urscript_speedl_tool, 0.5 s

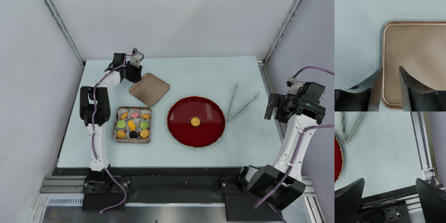R 427 738 397, 15 82 55, 96 0 -27, 85. L -195 896 760, 44 65 61, 80 2 -59, 26. Camera 967, -3 86 51, 100 3 0

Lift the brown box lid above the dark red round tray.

speedl(in_tool([0.000, 0.000, 0.000, 0.00, 0.00, 0.00]), a=5) # right
rq_move(0) # right
speedl(in_tool([-0.005, -0.022, 0.007, -0.01, 0.01, 0.00]), a=5) # left
rq_move(178) # left
